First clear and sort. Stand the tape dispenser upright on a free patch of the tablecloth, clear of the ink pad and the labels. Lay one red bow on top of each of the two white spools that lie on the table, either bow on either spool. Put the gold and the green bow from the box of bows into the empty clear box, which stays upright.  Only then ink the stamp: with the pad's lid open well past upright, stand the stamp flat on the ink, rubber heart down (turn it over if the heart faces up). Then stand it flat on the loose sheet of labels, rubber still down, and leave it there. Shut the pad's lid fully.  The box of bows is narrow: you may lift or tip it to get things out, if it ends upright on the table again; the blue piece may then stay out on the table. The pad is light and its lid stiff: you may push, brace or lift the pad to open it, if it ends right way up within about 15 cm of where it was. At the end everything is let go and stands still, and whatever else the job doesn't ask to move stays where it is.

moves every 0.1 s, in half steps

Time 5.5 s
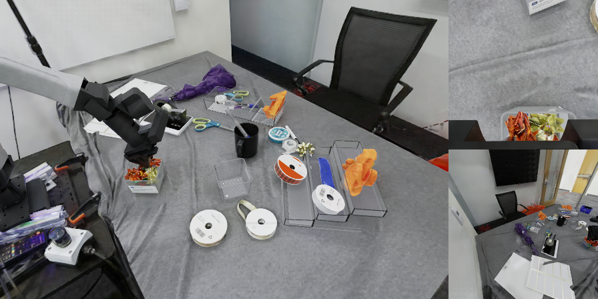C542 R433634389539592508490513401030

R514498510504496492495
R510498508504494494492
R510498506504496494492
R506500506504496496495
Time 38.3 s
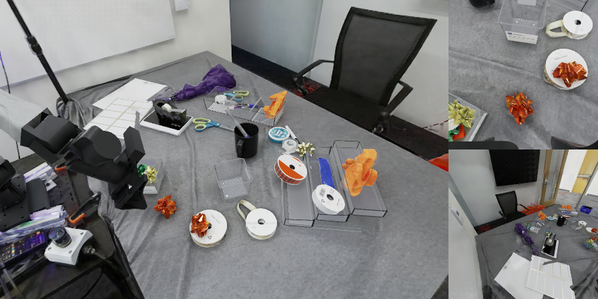C542 R437628353557579524539500408074

R488504506502500506500
R490504504502500506500
R494502502
hold
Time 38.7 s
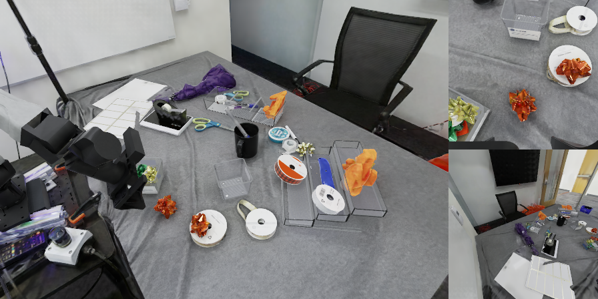C542 R436629353555580525539501408074

hold
hold
hold
R516524504504490490500
R530548509510482480500
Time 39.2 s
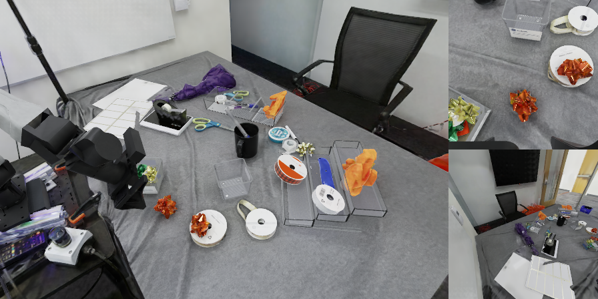C542 R437630354555579527541502409074

R542568513512474472500
R544576515515472468500
R546564519508478472500
R552546521504484474500
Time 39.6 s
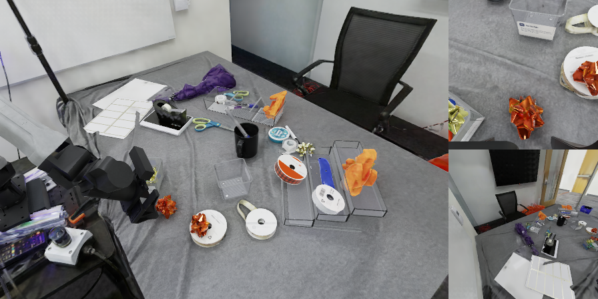C542 R440644355557573538550506413074

R552536521500490478500
R550536523498494482500
R544532523498496488500
R542522523498498488500
